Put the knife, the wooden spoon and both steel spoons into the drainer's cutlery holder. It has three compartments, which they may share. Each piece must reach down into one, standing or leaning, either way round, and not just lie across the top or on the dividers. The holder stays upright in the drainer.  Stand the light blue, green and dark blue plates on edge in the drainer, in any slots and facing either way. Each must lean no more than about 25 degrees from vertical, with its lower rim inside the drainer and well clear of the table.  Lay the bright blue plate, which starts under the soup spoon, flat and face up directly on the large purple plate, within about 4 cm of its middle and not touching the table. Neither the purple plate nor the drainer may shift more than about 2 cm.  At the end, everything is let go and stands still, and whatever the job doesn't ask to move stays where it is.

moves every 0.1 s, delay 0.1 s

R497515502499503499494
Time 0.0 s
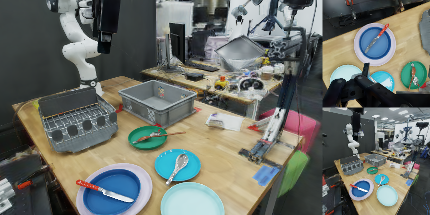C526 R462521355470595512466477591088e368448317

R493529503498506498494
R490539505497509497494
R486545506497510496494
R483545506496511495494
R482542504497510494495
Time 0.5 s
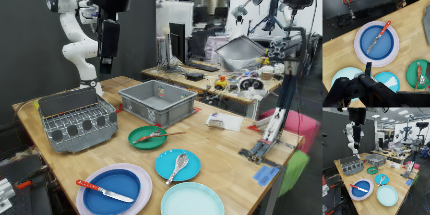C526 R461533357471595512472480594079e367448317

R482541503496511494494
R482541502496511493494
R483540501496511494494
R483541501496511494494
R484542501496511494494
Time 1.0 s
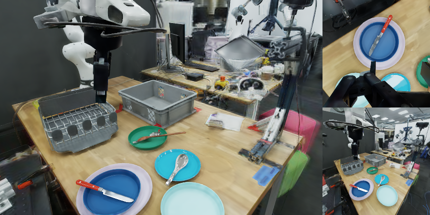C526 R457550359477597512484484597070e364449316

R485540501496510494494
R485541501495510494494
R485541502495511494494
R486540502496511494495
R486542502496511494494
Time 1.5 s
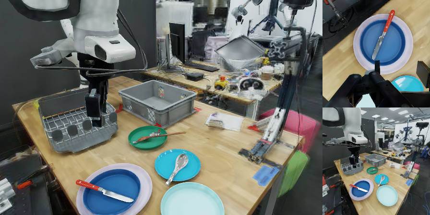C526 R452567361483598510495489599059e363449317

R487543502496511494494
R488543502496510495494
R489545503495510496494
R489547504495511496494
R490546505496511496494
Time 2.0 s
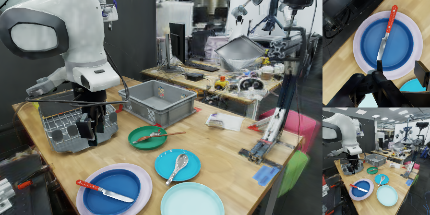C526 R447582363491599508507493600050e365448320

R490548506496511496494
R490547506496511497494
R490544507497510497495
R492533506498508498500
R493529506498507498494
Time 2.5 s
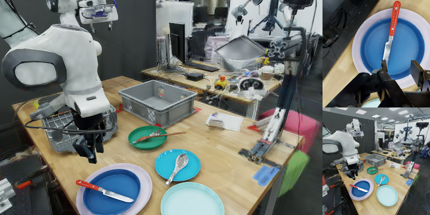C526 R444599364496600504519497598041e375448327

R494524506498506498494
R494521506499506498494
R494519505499505498500
R494517503499504498500
R495514503499503499500
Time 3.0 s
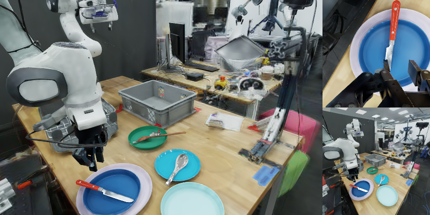C526 R442608365498600502526498597035e385450333

R495512503498502499500
R496511504498502498500
R496511504499502498500
R496510504
R496508503
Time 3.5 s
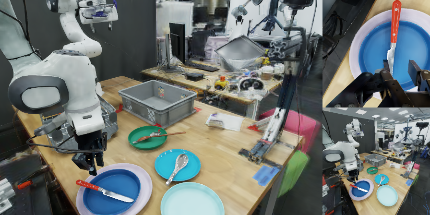C526 R442611365499600501528499596035e389451335

R496505503
R497502503
R497501504
R498500504
R498500504
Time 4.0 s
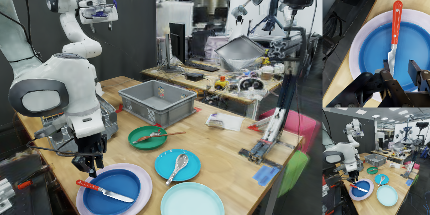C526 R441613365499600501528499596035e391451336

R498500503
R498500501
hold
hold
hold
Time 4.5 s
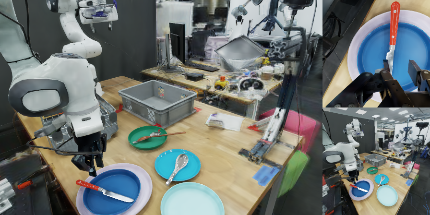C526 R441613366500600501529499596035e391451337

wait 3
R493513503
R487526505
R483535506
R481541506
R484541505
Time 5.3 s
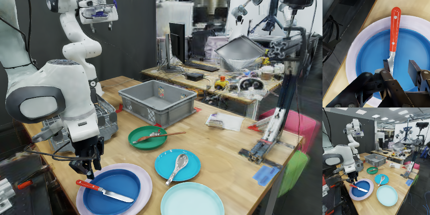C526 R437618367501600502529498596035e395454340

R489535504
R496531502
R503526501
R506522500
R507518500
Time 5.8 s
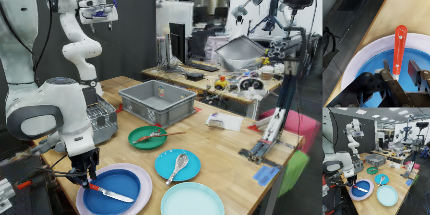C526 R432629369500600502528498596035e407461349

R507516500
R507514499
R506513499
R506511499
R506511499
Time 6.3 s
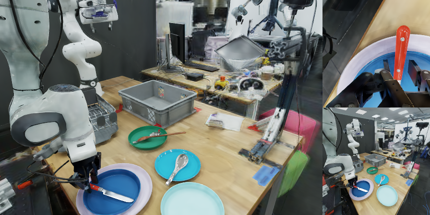C526 R432633369499600502528498596035e412465352

R506511499
R506509498
R506507498
R506505498
R506504498
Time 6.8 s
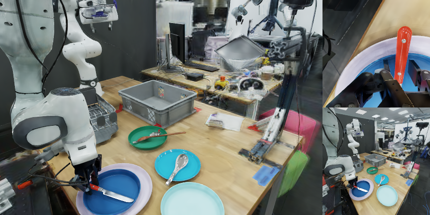C526 R432635369499600502528498596035e414467353

R506503498
R506503498
R505503498
R503502498
R501502499
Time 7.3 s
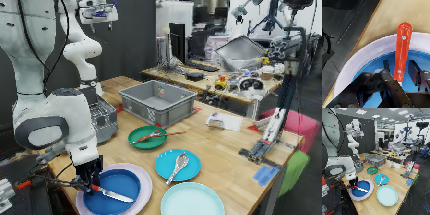C526 R434636369500600501529499596035e414468354

hold
hold
hold
hold
hold
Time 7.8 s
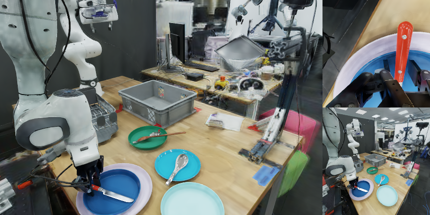C526 R434636369500600501529499596035e415468355

hold
R500499499499500500464
R500499499500500500464
R499499500500500500465
R500499499500500500481
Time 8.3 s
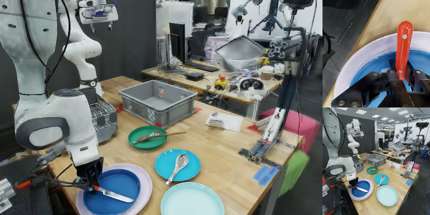C526 R434636369500600501529499596016e414468355

R500499499500500500486
R500499499500500500486
R500499499500500500486
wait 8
R499483500
R499468501
R496453510501502503490
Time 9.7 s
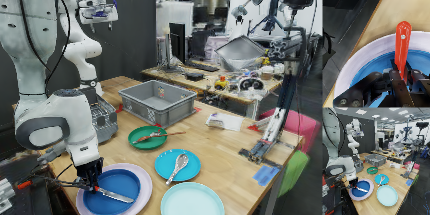C526 R434636369499600500529500596014e413467354

R492442519503503504490
R487437533505505507490
R484438540506507508490
R484441543505508510490
R484445546505507510490
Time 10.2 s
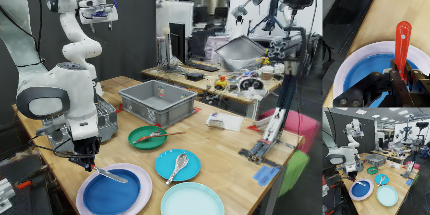C526 R430618379490599505535499594014e397455342

R486447551506507510490
R487449555506508510490
R487450556507508511490
R486450557506508511490
R485451559506509512490
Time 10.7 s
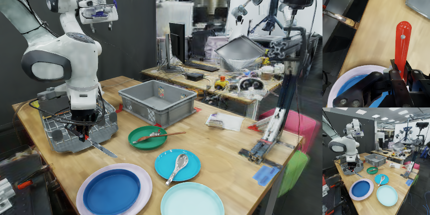C526 R423600396476596513543498590014e378450339

R484451560505510512490
R483453562505511512490
R483455563505511512490
R484462558505510512490
R486468554504510511490
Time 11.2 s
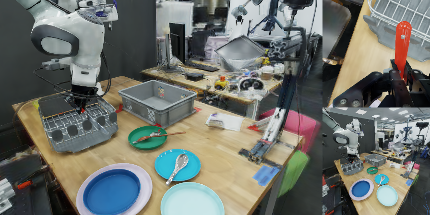C526 R416583417463590524551498586014e373449338

R488474549503509510490
R489478548502509510490
R489481550502509511490
R489483551502509511490
R489485553503508512490
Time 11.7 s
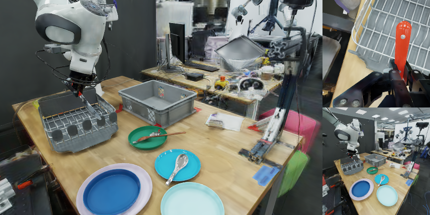C526 R410573432456584533558499581014e373449338

R489487555503508512490
R489488555503508512490
R489490556502509513490
R489492557502509513490
R490493556502509512490
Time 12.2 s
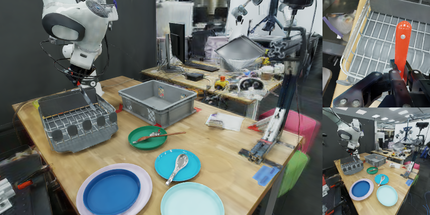C526 R403566450448575541564502577014e380451342

R491496558503509511490
R491498559503509511490
R491499558502509511490
R491501559502509511490
R492502560502510512490
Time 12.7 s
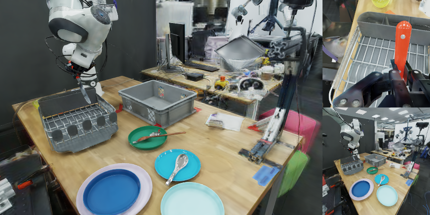C526 R397564467443566548568506573014e389454348

R492502560502510511490
R492503560502510512490
R492503561502509512490
R492503560502509511490
R493504561502509511490
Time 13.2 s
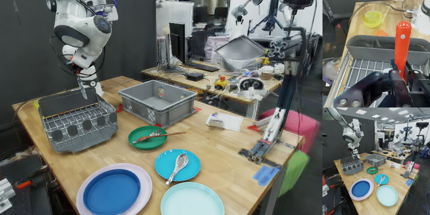C526 R392563482439558555572510569014e396459355

R492504562502510512490
R493504560502510512490
R493504561502510512490
R493505561502510512490
R494505561502510512490
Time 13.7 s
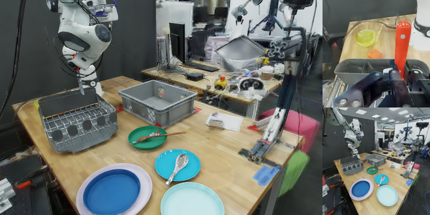C526 R386563499437548561575514565014e403466364

R493505561502510512490
R494505561502510512490
R495505558502510511490
R500506547501508509490
R502506542501508508490
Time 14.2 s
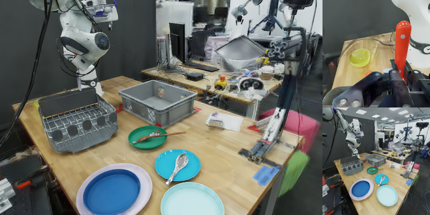C526 R380562516437539567577519561014e406476374

R504506537500507508490
R504505535500507508490
R504506532500507507490
R504506529499507506490
R505507526499507505490
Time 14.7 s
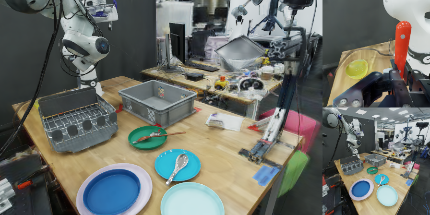C526 R378562524437533570577522560014e407482379

R506507524499506505490
R506507523499506505490
R507507523499506505490
R507507522498506505490
R508508519498506504490
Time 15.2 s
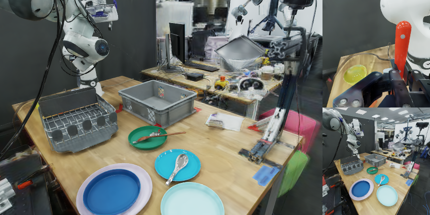C526 R377562529437530571578523559014e407485382

R508508516498506504490
R509508513498506504490
R509507512498505503490
R510507511498505503490
R510507511498505503490
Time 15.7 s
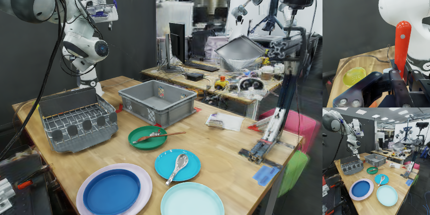C526 R377562530437529572578524558014e407487383

R508507510498504503490
R505505507498503502490
R503503504
hold
R499498499
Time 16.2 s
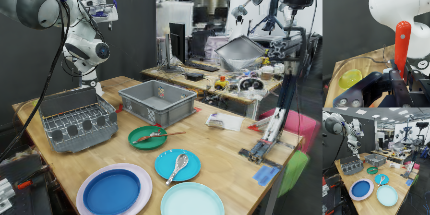C526 R379564533440529575580527554014e408489384

R498498498
R498499498
R499500497
R499500497
R500500497
R500500497
R500500497
R500500497
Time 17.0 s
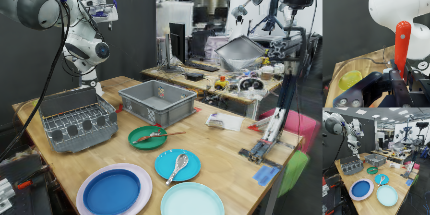C526 R379564534440529575580528553014e408490384

R500501497
R499502497
R499503497
R499502497
R500501498
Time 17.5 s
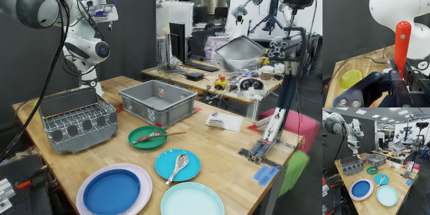C526 R379564533440530574580527554014e408489384

R499507497
R498514496
R497523495
R497530495
R498536497
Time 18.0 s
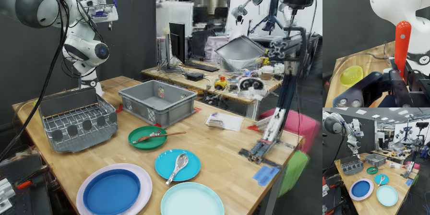C526 R378567531440532573580528554014e408489384

R498539499504500501490
R499530502504500502490
R500527504504501502490
R500522505505502502490
R500518507505502502490
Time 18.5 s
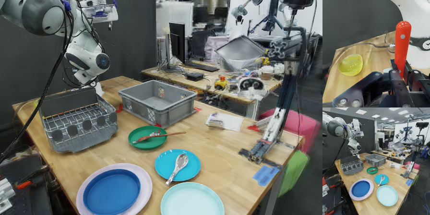C526 R377581527439534571579528555014e410494386

R501514508505502502490
R501512508505502502490
R502510509505502502490
R501509510505502502490
R502507510505503503490
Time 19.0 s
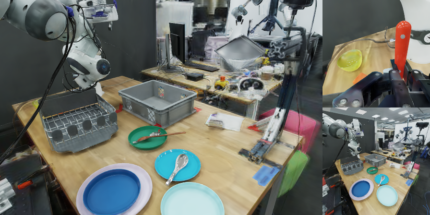C526 R377586526438534571579528555014e411496387

R501507511505503503490
R502508511506503502490
R502509510506502502490
R502507511505502502490
R502504511505503502490
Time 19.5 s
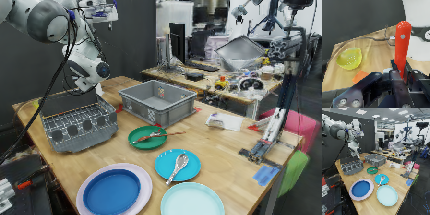C526 R376589526438534571579528555014e411498387

R502502512505503502490
R502500512505502502490
R502500512505502502490
R502500512505502502490
R501500511505502502490
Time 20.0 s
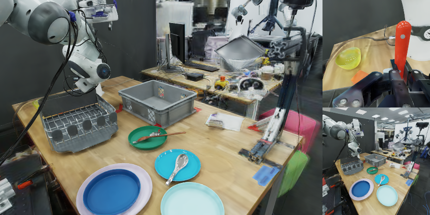C526 R377589526439533572579528555014e412499387

R500501508504501502490
R499500505503500501490
R499498502
R499497500
R499497498
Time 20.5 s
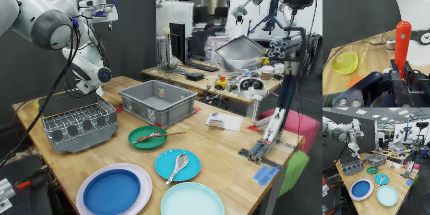C526 R377590529439529574579527555014e412502389

R500497498
R501498498
R501499497
R501499497
R501499497
R501499497
R501499497
R500499497
R499499497
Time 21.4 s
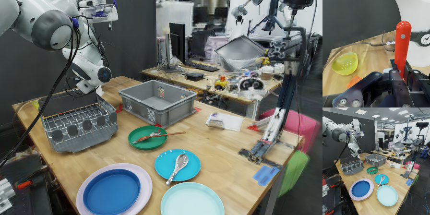C526 R377589529439529574579527555014e412502389

R499500497
R499500497
R499500497
R500501498499500500522
R500501499499500500522
R500501500499500500522
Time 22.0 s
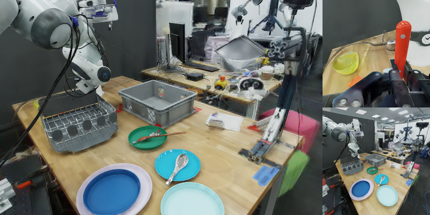C526 R377589528439529574579527555018e412501388

R500501501499501500513
hold
hold
hold
hold
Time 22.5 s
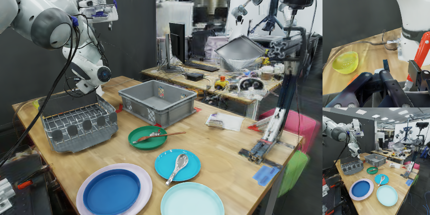C526 R377589528439530574579526555036e412501388

hold
hold
hold
hold
hold
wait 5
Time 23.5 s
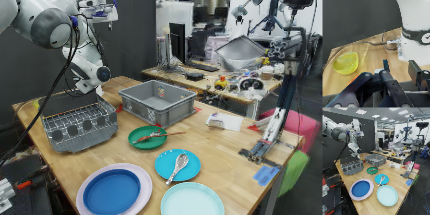C526 R377589528440530574580527554036e412500388

R510493490
R519486480
R524482474
R531480466500498499500
R533480462500496498500
R530483462500495498500
R532488463499492496500
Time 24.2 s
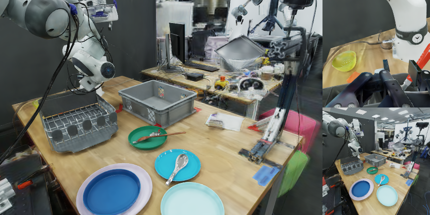C526 R387584522441531575581526553036e415494382

R533493463498489493500
R534496465497488492500
R536498466497488491500
R537499467497487490500
R536500467497487490500
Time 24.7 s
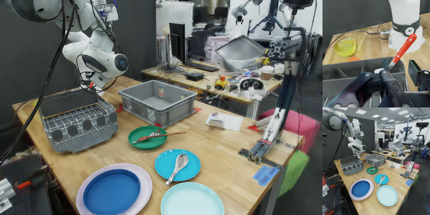C526 R401581512438538569578520559036e416486376

R537500468496487490500
R539500469496487490500
R539500471497487490500
R540500472497487490500
R541501472497487490500
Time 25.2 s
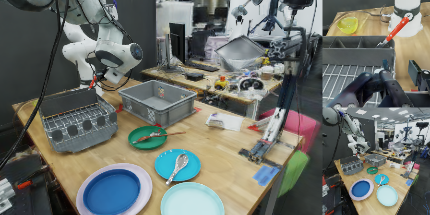C526 R417580501436550559572511569036e417483372

R540502472496488490500
R541503472496488490500
R542504471496487490500
R541504471495487491500
R543505471495487490500
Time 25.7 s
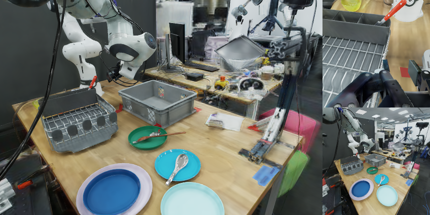C526 R431579493437559551565504576036e418482370

R544507471495487490500
R543509471495487490500
R544512471495487490500
R545515471496486490500
R545517472496486490500
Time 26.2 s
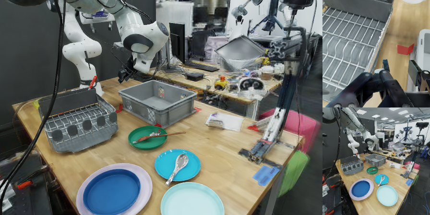C526 R447578484441570541557500582036e420483369

R545520472497485490500
R546522472496485490500
R546523472496485490500
R547524472496485490500
R547525471496485490500
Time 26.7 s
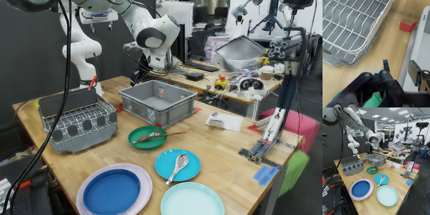C526 R463581475448579531545495589036e423487370

R547526471496485490500
R547528471495485490500
R547529470495485490500
R546530471495485490500
R545532470495485490500
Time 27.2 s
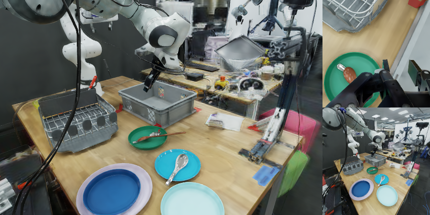C526 R477586467455586523534493594036e426493371

R545534470494485490500
R544535470494486490500
R544536470494486490500
R544537470494486489500
R543536470494486489500
